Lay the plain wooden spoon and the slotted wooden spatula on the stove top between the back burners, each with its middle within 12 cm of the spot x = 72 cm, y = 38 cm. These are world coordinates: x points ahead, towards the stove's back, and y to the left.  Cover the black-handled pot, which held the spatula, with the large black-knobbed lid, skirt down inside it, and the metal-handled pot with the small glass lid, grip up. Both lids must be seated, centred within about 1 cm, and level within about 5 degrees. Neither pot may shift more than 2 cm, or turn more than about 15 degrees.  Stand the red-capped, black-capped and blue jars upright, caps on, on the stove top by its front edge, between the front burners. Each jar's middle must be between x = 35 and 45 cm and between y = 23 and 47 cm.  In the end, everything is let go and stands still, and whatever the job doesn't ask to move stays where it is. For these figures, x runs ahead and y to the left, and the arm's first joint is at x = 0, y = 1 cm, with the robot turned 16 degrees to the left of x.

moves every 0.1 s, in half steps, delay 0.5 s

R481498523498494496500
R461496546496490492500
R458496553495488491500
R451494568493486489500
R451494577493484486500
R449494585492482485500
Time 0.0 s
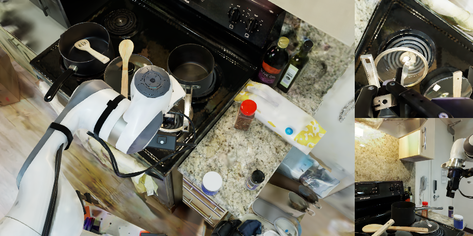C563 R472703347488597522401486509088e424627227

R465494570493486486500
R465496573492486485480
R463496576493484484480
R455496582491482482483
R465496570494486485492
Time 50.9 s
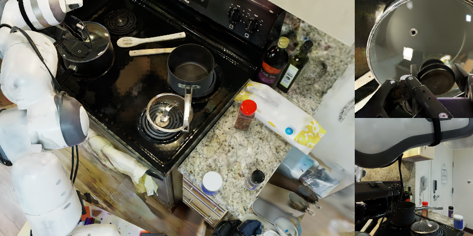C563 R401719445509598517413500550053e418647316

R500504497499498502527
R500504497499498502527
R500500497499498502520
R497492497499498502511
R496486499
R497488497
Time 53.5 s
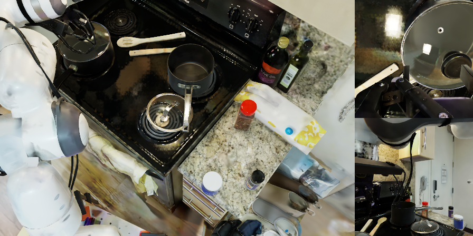C563 R410706436511599513414503550067e422639307

R568514444505502491500
R572514443505502491500
R576514441505500488500
R583516436505500488500
R568514447503500490500
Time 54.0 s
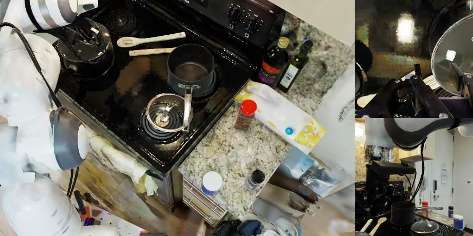C563 R422707425513599509415507552042e424633299

R570514444503500490500
R573514444505500488500
R583516439505500488500
R569514449505500491500
R569514446505500491500
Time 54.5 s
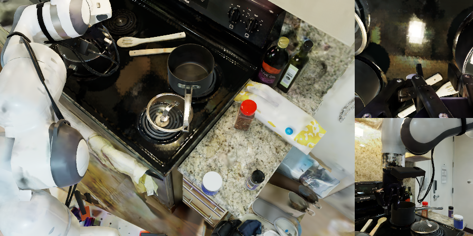C563 R435709414517598506416511554040e427628291

R572516446505500488500
R580518439505500488500
R565516450505500491500
R567520449505500491500
R571522447503500490500
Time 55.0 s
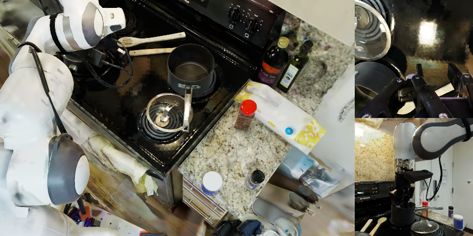C563 R446710406519598504418514555040e429626284

R577526442505498488500
R566522453505498491500
R567526452505498491500
R568530450503498490500
R571536450503498490500
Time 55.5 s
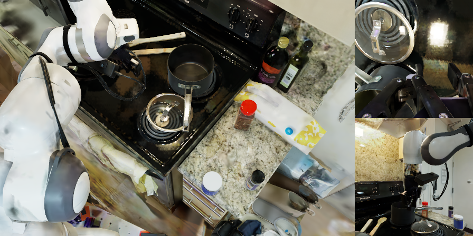C563 R459713396523597501419518556040e431624278

R560532456505498491500
R551536467505498491500
R540536474505498491500
R535536480505498491500
R530534483505498494500
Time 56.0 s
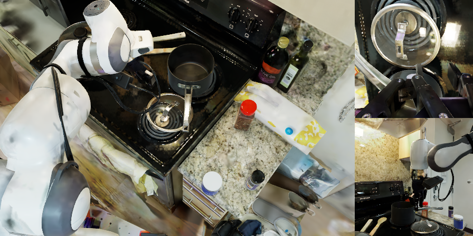C563 R470717388526597499421522557040e432623274

R527530489505498494500
R525526492505498494500
R522524495506498492500
R521522497505498494500
R521524497505498494500
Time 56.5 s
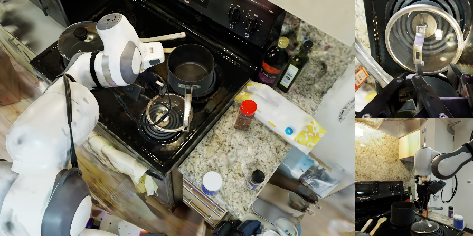C563 R478723382529596497422525557040e433623272

R523524498505498494500
R520522498505498494500
R517518501505498494500
R513514503505498494500
R510512506505496494500
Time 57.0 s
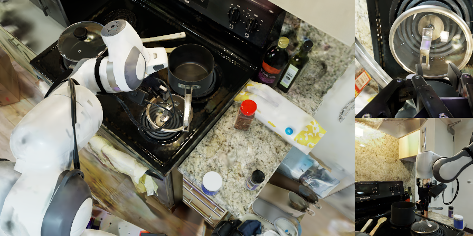C563 R480726380529596497422525558040e433623272

R510512506507498495500
R510512506507498495500
R507512504505498497500
R504508501
hold
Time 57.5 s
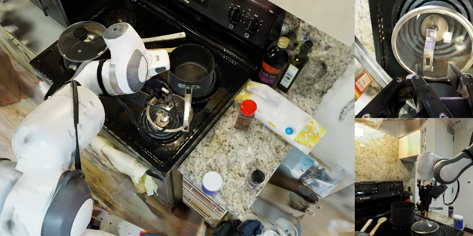C563 R482727379530595497423526558040e434623272

hold
hold
R499496502
hold
hold
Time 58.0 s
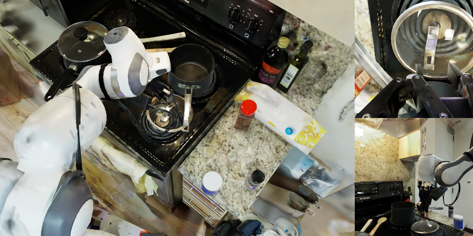C563 R483729380531595500422526557040e434623272

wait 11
R507522498
R514538499498498499500
R516552500
R514552502
R513552503
R513546503
R512540502
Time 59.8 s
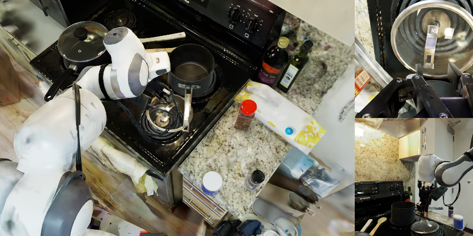C563 R484729380532595500422526557040e434623273

R513538500
R511534499
R511532499
R511530499
R510530501
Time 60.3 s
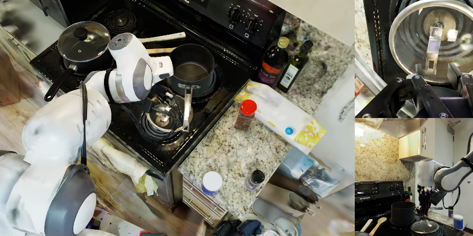C563 R485735380532595500422526557040e435623276

R508526499
R508524499
R507520498503498500460
R507518498503498500460
R507516495502500501464
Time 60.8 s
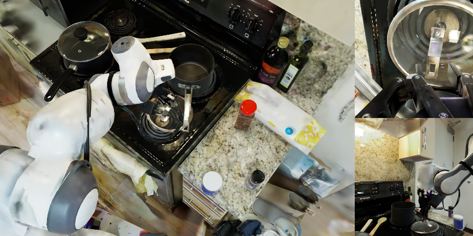C563 R487739380532595500422527556040e435624278

R507514495500500500472
R505514497500500500482
R503514497500500500483
R500512497500500500483
R498512496
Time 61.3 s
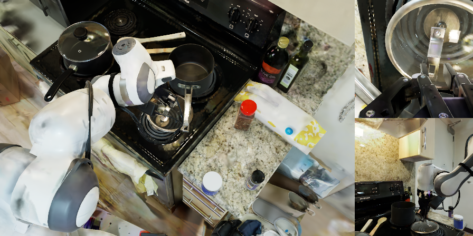C563 R487740381532595500422526556019e435624279

R498512496
R498512496
R498512496
R498512496
R498512496
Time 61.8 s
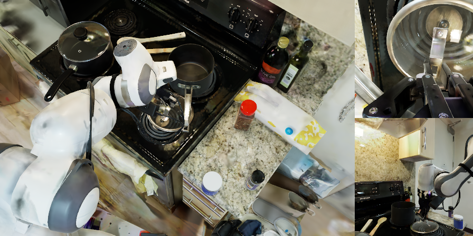C563 R488740381532595501422526557018e435624278

R498512496
R497512495
R497512495
R497512495
R497512495
R497512495
R483500486
R470486477
R447460473
R426436469
R415396480501502498490
R413362492
R431334510504502495490
R455364510
R471362522504502498490
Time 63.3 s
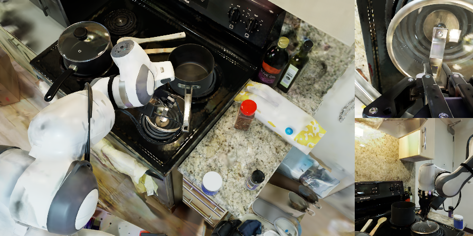C563 R484740380532595501421526556018e434623276

R498368543503504500490
R517362564
R533382575500502500490
R545408580
R554434579496500502490
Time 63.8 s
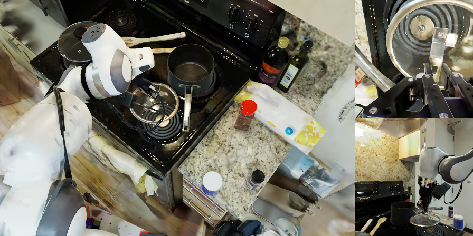C563 R473721381535594504422527556018e432622267

R542456562
R547464563496500505490
R550466565497500503490
R559464570
R548466558
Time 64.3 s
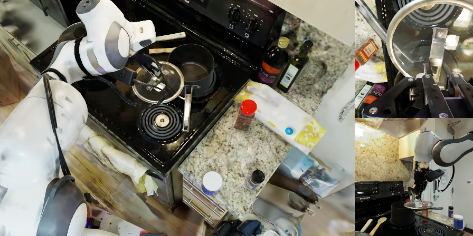C563 R479703391538592507424527559018e432622269

R551476561497498503490
R554484564
R556488568500498503490
R545486559
R537494555
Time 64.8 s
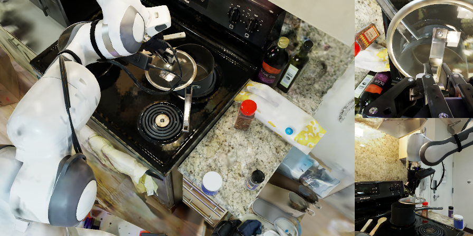C563 R491700402540591507425528560018e434625282

R528498550
R524500549
R521498544503496503490
R515492538
R509490533503496503490
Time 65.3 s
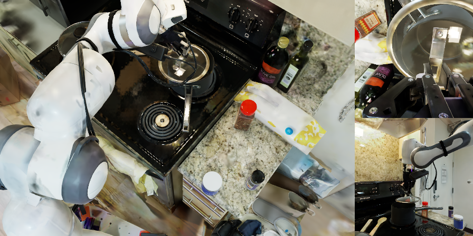C563 R501702409541591506426529560018e437629291

R502488528503496503490
R501488524505496504490
R500490521505496504490
R500490521505496504490
R500490518503496503490
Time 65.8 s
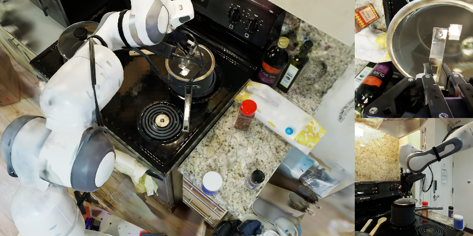C563 R506707413541591505426530561018e439632297

R496486517
R496482515
R496476515
R494474513
R494474513
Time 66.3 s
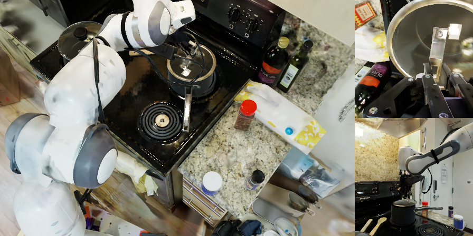C563 R507710415541591506426530560018e440633299

R494474513
R495476512
R496482507
R496488502
R496496499
R495500496
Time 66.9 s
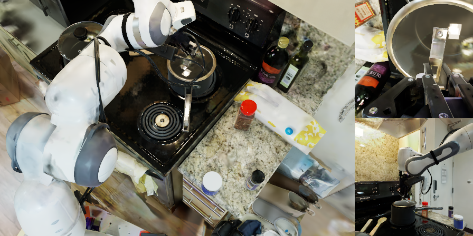C563 R507710416541591507426529560018e440634299

R495502496
R497502495
R498502493
R500502494
hold
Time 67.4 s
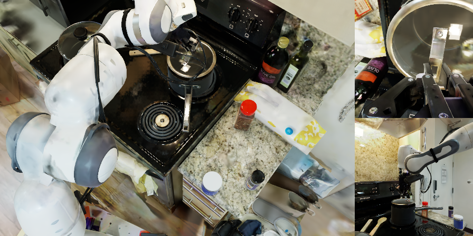C563 R507708418540591509425528560018e440634299

hold
hold
hold
R500506503502500501490
R500512503504500501490
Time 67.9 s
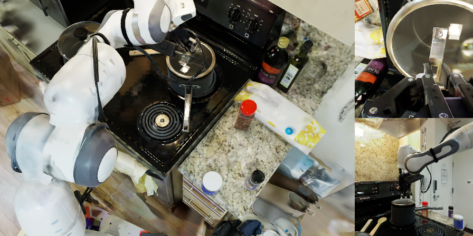C563 R506708417540591508425528559018e440634299

R500518503
R502522504
R502526504
R502528507
R502530507
R504530508
R502524507
R502516507506502500490
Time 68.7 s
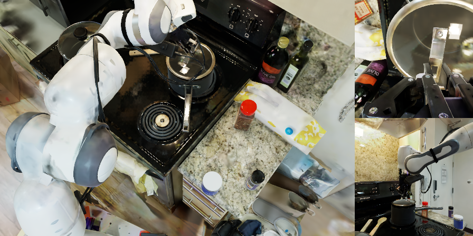C563 R506709416539592507425528559018e440634300

R501512508506502500490
R501510508506502500490
R501510508506500500490
R501510508506500500490
R501510508
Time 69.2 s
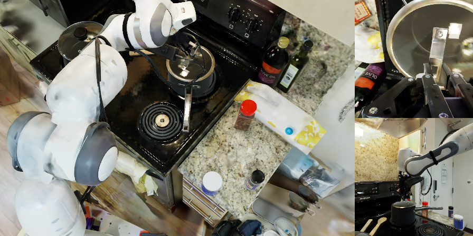C563 R506713416539592507424528559018e440634300

R500508506
R500508503
R500506500
R501506498
R501504496
R501504496
R501504496
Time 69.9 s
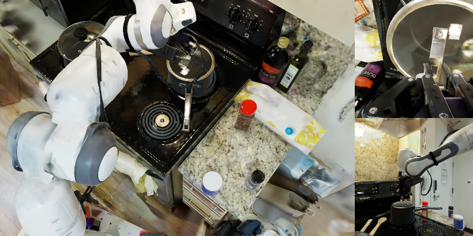C563 R506713417539591509425527560018e440634300

R501504496
R501504496
R501504496
R501504496
R501504496
R501504496
R501504496500500500527
R501504496500500500527
R501504496500500500526
R502496501500500500518
R499488507501500498509
R498486509
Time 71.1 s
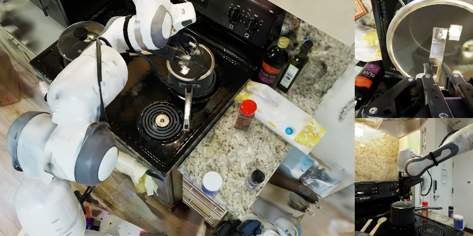C563 R506713418539591509424526560018e440634300

R499486507
R500486506
R502490504
R502494501
hold
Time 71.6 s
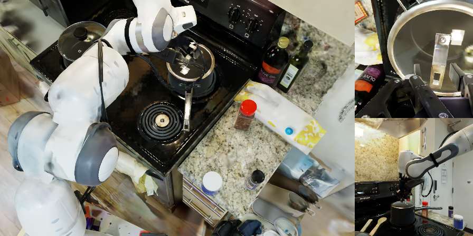C563 R506715416539592508425527560044e440634300

hold
R495476478
R489452457
R497450429496498505505
R503460403494492510505
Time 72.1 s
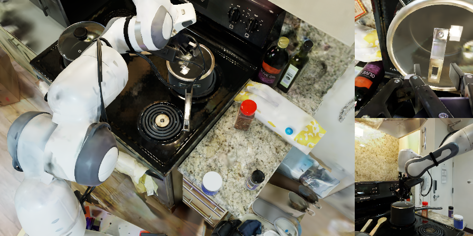C563 R506713418540591509424527560044e440634299

R512478387493488515500
R509494403493490515500
R509514406493488518521
R509528408495488519521
R515538405493486520518
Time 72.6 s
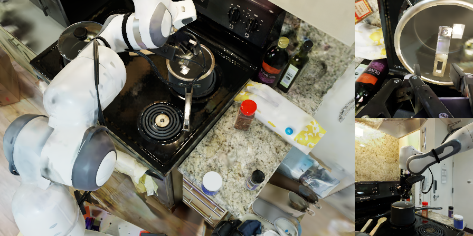C563 R507707413540591509424527560049e439632295

R512532424496488517509
R517538430499486517518
R522546437500486518517
R530556434499484520517
R525546448500488516509
